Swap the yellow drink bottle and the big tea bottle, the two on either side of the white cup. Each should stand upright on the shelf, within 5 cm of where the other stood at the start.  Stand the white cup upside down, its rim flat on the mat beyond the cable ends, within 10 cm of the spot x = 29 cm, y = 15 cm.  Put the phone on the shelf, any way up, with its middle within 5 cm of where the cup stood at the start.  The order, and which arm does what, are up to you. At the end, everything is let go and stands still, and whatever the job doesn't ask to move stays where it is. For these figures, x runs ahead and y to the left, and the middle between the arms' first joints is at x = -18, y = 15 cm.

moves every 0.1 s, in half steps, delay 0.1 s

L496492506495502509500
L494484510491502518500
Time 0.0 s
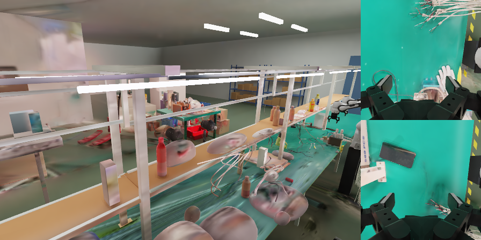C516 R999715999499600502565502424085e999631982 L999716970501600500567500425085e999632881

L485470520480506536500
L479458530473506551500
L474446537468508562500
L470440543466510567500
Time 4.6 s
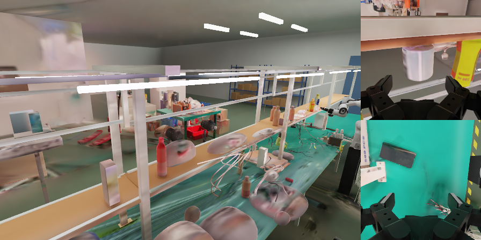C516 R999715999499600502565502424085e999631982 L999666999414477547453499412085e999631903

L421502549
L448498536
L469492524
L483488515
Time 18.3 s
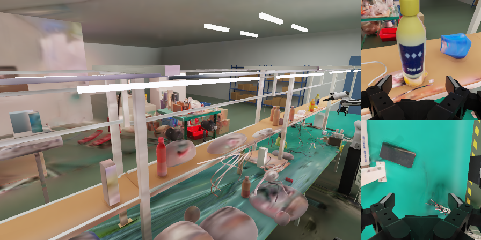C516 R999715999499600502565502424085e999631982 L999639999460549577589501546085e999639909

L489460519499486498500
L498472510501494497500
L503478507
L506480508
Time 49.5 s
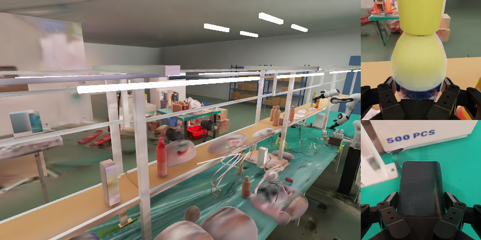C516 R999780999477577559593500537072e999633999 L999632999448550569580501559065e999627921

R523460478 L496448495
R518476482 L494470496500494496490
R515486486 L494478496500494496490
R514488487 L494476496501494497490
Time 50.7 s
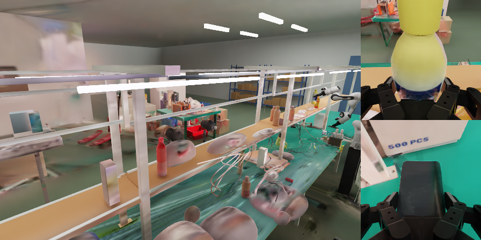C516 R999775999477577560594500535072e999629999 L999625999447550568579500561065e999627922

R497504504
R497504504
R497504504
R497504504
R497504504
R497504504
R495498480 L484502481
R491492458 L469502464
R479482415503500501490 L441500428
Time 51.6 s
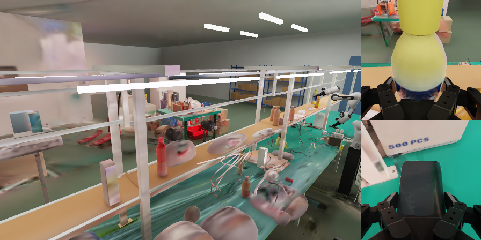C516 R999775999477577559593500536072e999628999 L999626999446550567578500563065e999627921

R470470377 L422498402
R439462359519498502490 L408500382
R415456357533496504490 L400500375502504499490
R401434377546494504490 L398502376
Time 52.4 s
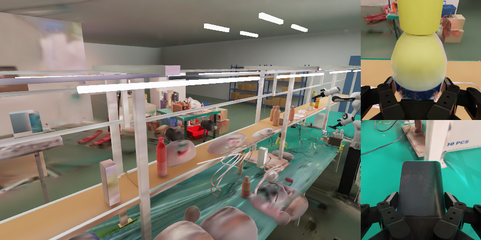C516 R999763999471564571591497540072e999626999 L999627999443552564575501566065e999625915

R440320462529498500490 L458524464505510502490
R437316457525496501490 L483550497505510502490
R435314452521496501490 L500574513505510502490
R431322444516496501490 L506588517504508503490
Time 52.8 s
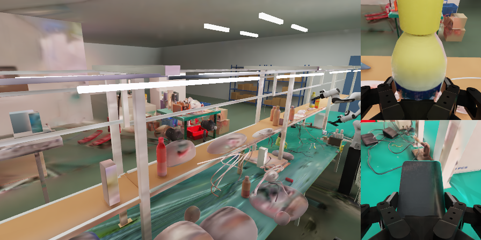C516 R999736999470555578591492540072e999628983 L999635994445552566577499564065e999624913

R428332437512494501490 L507590514504504505490
R426344434506494499490 L504572509503502505490
R424354430502496495490 L504554505503502505490
R425358432497494493490 L504536503503502507490
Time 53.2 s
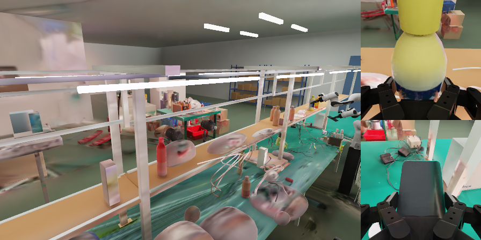C516 R999715999466551579590493544072e999631977 L999646995446553566577499564065e999624913

R426358434493494490490 L502524504505502506490
R433356439488492488490 L502514504503502507490
R436356442485490487490 L504514503
R435358443482488486490 L504514503502502504521
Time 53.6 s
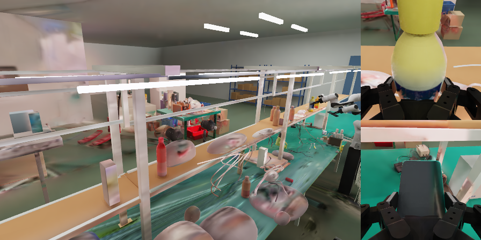C516 R999691999463553576587493548072e999630981 L999647995446551567577499563065e999624913

R430362443480486485490 L504514503502500504521
R414374437474478484490 L504514503502500504521
R399386433471472481490 L505514502502502504513
R369426435465462479490 L507514501501502502505
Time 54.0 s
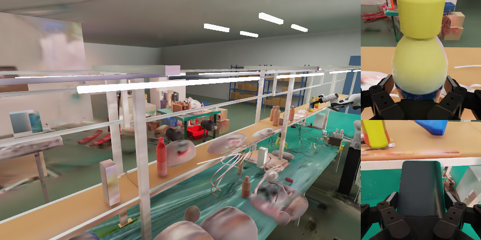C516 R999666999456560566581495558072e999627989 L999647995445550567577500563085e999624912

R345464437462456476490 L508510498
R327500454465460477490 L518494482
R314522470470466479490 L529478468
R311530486476474483490 L551458440
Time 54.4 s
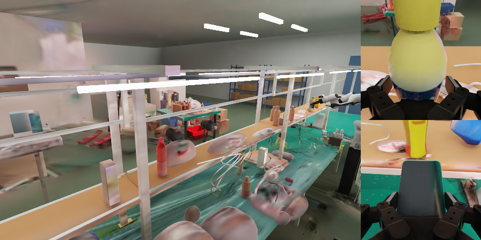C516 R999662999450570551570498571072e999625999 L999647994445550567577500564085e999624911

R313530495481482485490 L574442418
R315524503488488488490 L568438392
R317518508493492490490 L555440374
R320518509495494494490 L513460370496502495500
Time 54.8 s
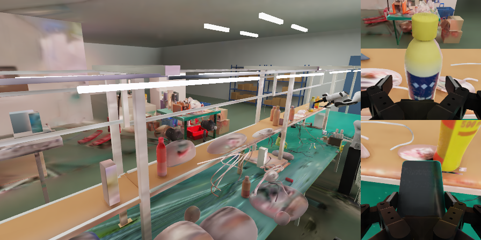C516 R999665999449574543565500576072e999629999 L999637981444547568577500564085e999626908

R325520509495496494490 L475480374494502496500
R351532499495498494490 L460498404493502495500
R375542489495498494490 L456504432493504495500
R412548483497498493490 L469502468493504495500
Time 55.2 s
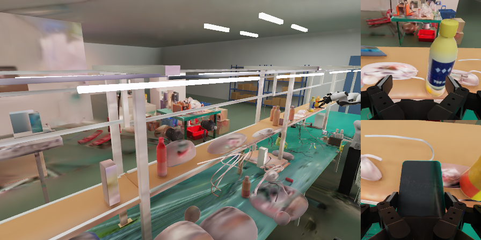C516 R999668999449575542565501576072e999640999 L999634963443547568576499565085e999626905

R439546479499496494490 L480500490492504497500
R463536482502496495490 L488498499492504497500
R480526485502496495490 L494498501494504496500
R489516487502498495490 L496498502494504496500
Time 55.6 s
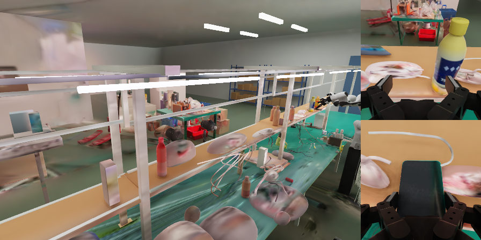C516 R999675999450576541565502576072e999648999 L999634962443547568576500564085e999626905

R497508488 L496500502494504496500
R498504487 L495500498494502496500
R501506488502498495490 L495500498
R501506488502498495490 L496500500
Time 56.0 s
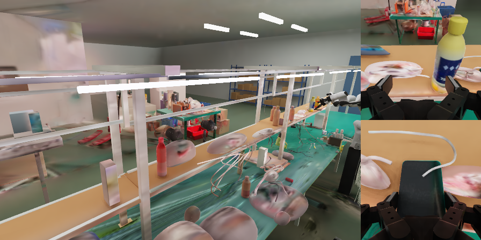C516 R999675999449576541565502576072e999649999 L999634961445549567578501563085e999626905

R501508488502498495490
R499508489502498495490
R498506492
R498502496
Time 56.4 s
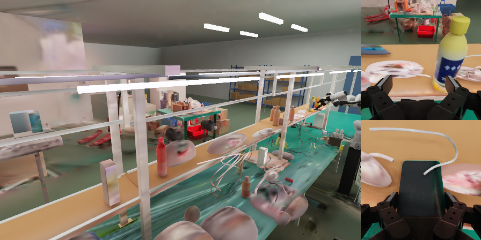C516 R999675999451577541565500576072e999649999 L999634962445550567578501563085e999626906

hold
hold
hold
hold
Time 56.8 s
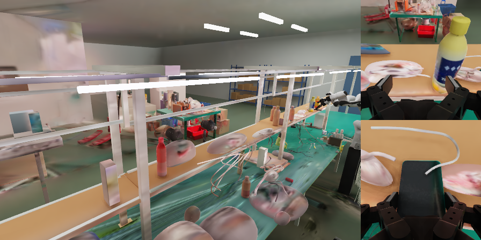C516 R999675999451577541564500577072e999650999 L999634962445550567577500563085e999626906

hold
hold
R502502499500500500514
R502502499500500500513
R502502499500500500513
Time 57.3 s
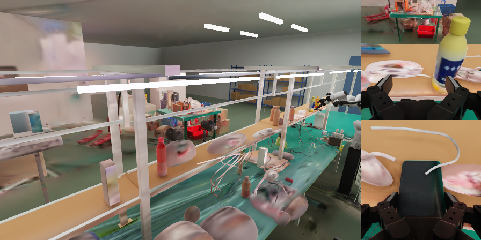C516 R999675999451577541564500577078e999650999 L999634962445550567577500563085e999626906

R502502499500500500507
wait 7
R512486492
R521472483
R540452472
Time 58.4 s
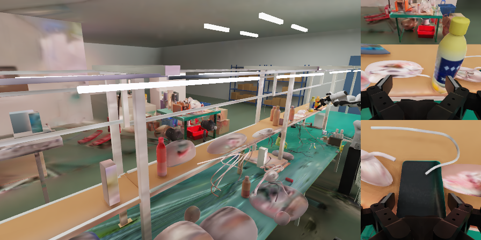C516 R999675999451577541564500577085e999649999 L999634962445550567577500563085e999626906

R560436462
R597444462
R627456470
R646474481
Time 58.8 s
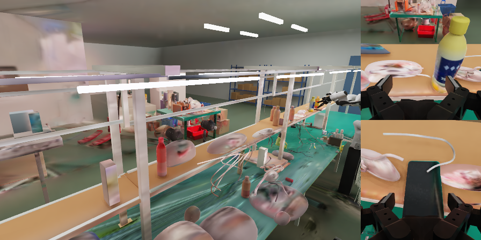C516 R999665999450577540563500578085e999641999 L999634962445550567577500563085e999626906

R652488489
R628500494
R605508496
R570510497
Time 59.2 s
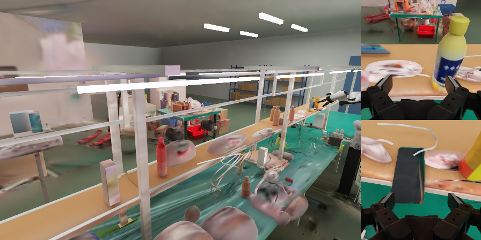C516 R999663999451577541563499577085e999632999 L999634962445550567577500563085e999626906

R541510498
R521508499
R510506497
R505502496
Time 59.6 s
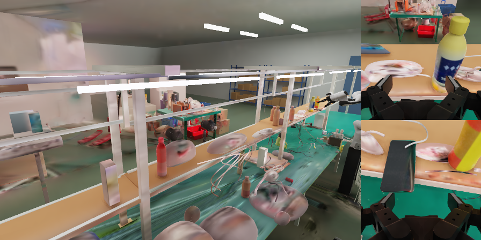C516 R999664999452577542564498577085e999629999 L999634962445550567577500563085e999626906

R505498496
R502496495
R503496496
hold
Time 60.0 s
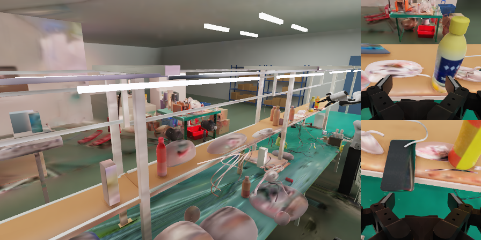C516 R999664999451577541564500577085e999629999 L999634962445550567577500563085e999626906

hold
hold
hold
hold
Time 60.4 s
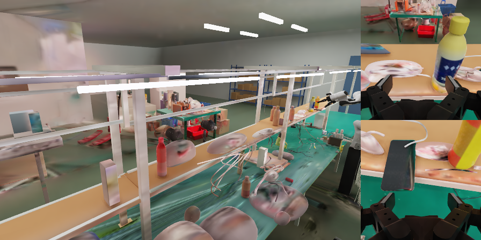C516 R999664999451577541564500576085e999628999 L999634962445550567577500563085e999626906

hold
hold
hold
hold
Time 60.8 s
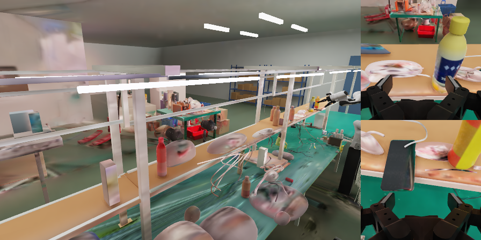C516 R999664999451577541564500576085e999628999 L999634962445550567577500563085e999626906

hold
hold
hold
hold
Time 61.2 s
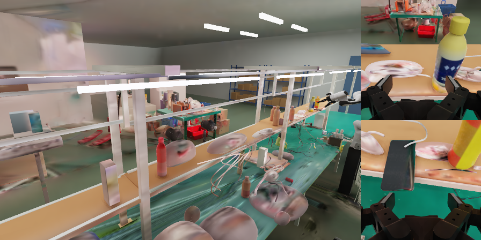C516 R999664999451577541564500576085e999628999 L999634962445550567577500563085e999626906

hold
hold
hold
hold
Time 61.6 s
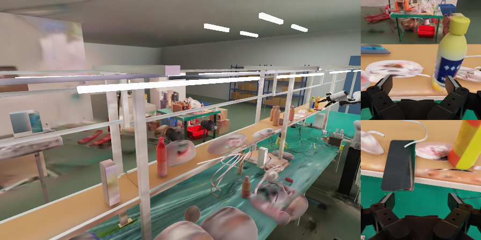C516 R999664999451577541564500576085e999628999 L999634962445550567577500563085e999626906

done
